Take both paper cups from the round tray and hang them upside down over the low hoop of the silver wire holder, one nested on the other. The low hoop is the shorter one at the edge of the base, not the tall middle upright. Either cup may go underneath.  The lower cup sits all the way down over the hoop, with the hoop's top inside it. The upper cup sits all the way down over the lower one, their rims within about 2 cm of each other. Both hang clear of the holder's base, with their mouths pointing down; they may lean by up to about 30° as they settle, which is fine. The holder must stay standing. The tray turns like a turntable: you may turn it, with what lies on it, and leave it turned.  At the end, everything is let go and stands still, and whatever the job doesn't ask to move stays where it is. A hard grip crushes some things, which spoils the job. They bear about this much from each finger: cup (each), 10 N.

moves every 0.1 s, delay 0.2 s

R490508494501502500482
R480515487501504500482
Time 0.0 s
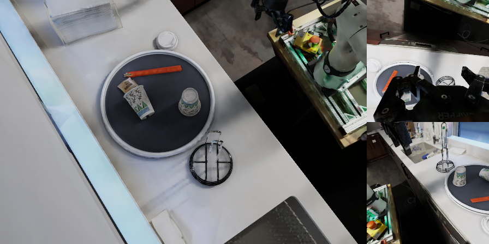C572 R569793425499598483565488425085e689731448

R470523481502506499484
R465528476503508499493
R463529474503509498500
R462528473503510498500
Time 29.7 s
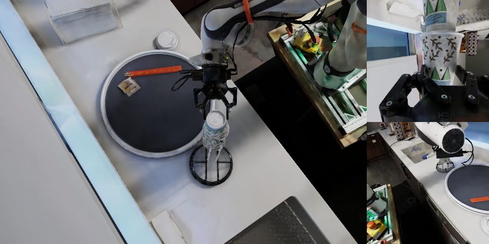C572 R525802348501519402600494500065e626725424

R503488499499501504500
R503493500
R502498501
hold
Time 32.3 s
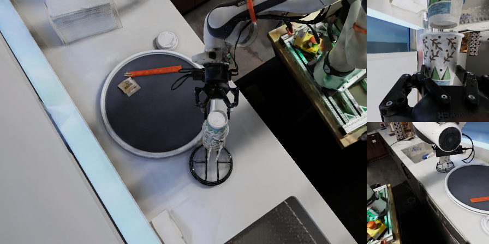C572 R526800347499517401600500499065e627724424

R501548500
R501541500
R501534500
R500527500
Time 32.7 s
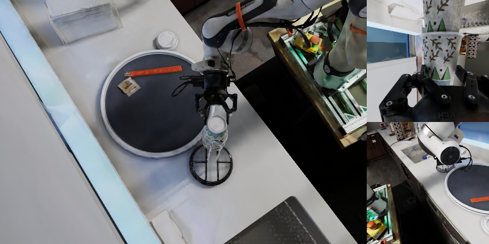C572 R526814347500517401600499499065e620727425

R500518500
R500514500
R499512500
R499512500
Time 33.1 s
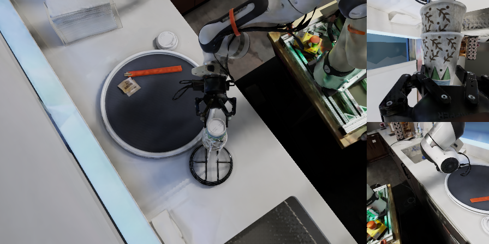C572 R526822347500516401600499499065e615730426

R499512500
R499512500
R499512500
R499510500
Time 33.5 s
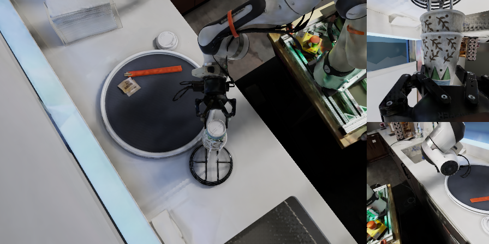C572 R527825347499516401600499499065e613731426

R498507499
R498505499
R498503499
R498502499
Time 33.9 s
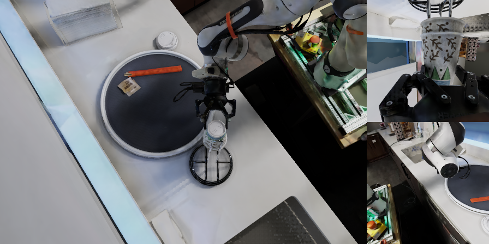C572 R527827347499516401600499499065e612731426

R498502499
R498502500
hold
hold
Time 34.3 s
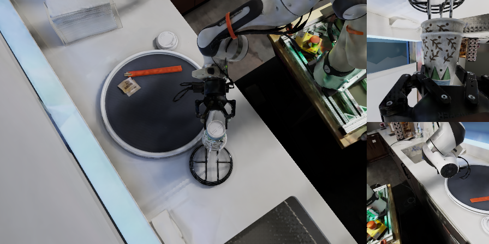C572 R527827347499517401600499499065e611731426

hold
hold
hold
R501499501500500500520
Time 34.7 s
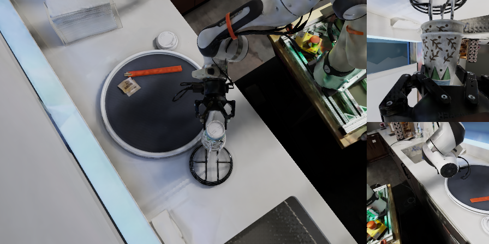C572 R526828347498517402600500498065e611731426

R501499501500500500521
R501497508500500500519
R501495515500500500510
R502490528
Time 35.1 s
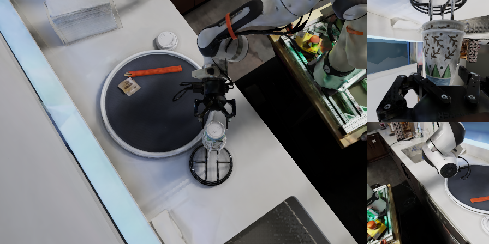C572 R526828347498517402600500498079e611731426

R504485539
R507482544
R510485537499497499500
R512486532500497498500
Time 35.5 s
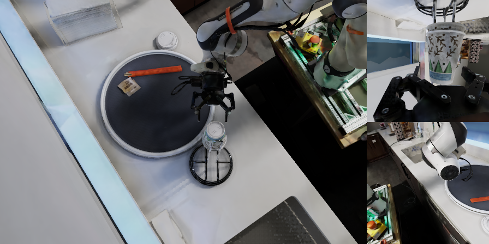C572 R524827354496518402600501496085e612731427

R514489526500497497500
R514490523500497497500
R514490521500497496500
R514491519500497496500
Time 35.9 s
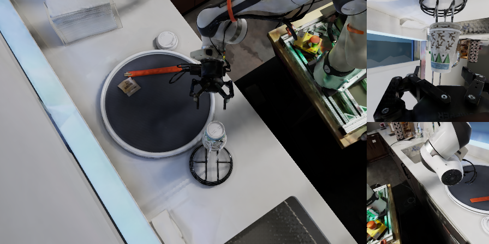C572 R523824363495517402600503496085e614730429

R514492516500497496500
R514493514500497496500
R514493513500497495500
R514493513500497495500
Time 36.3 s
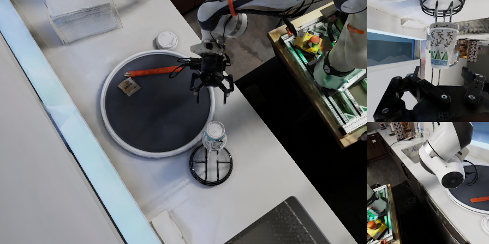C572 R523822368495517402600504496085e615730430

R513492513500497496500
R513493511500497496500
R512494508500497496500
R512495506500497496500
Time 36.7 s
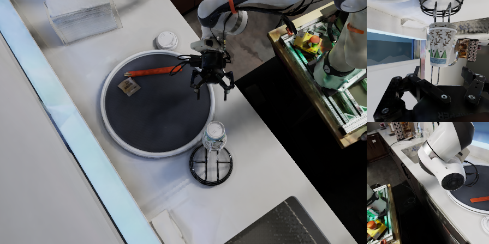C572 R524822370496517402600503496085e615729431

R512495505500497496500
R512495504500497496500
R512495504500497496500
R510496504500498496500
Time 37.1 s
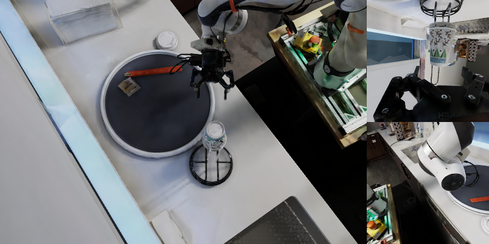C572 R524821371496517402600503497085e616729431

R507497503
R505499501
R503500499
R501501498
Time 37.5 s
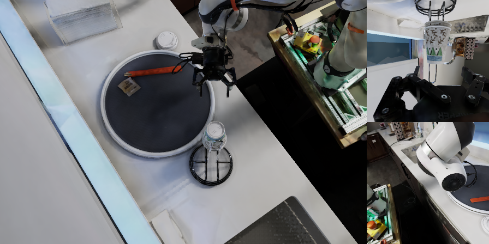C572 R526820372499517401600500499085e617729432

hold
hold
hold
R498501501
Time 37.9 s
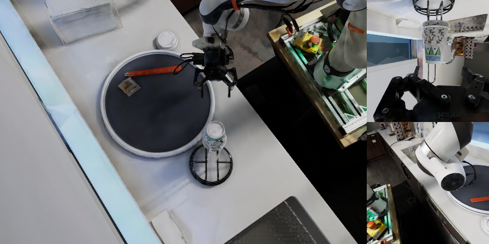C572 R527820372499517401600499499085e617729431

hold
hold
hold
hold
hold
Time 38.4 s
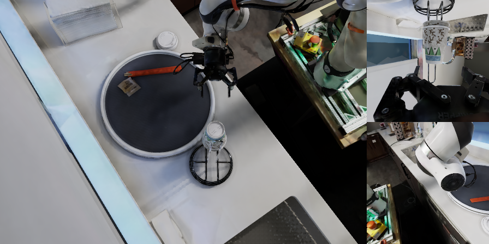C572 R527820372499517401600499499085e617729432

hold
hold
hold
hold
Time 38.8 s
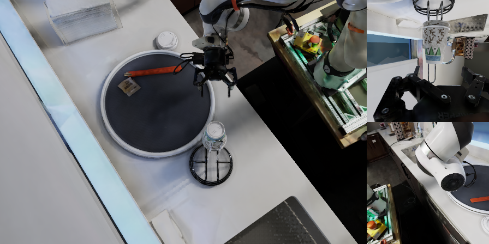C572 R527820372499517401600499499085e617729432

hold
hold
hold
hold
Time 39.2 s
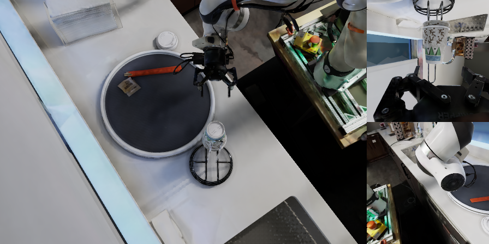C572 R527820372499517401600499499085e617729432

hold
hold
hold
hold
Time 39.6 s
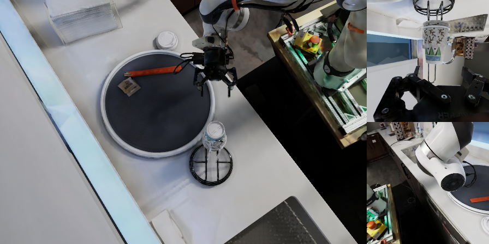C572 R527820372499517401600499499085e617729432

done
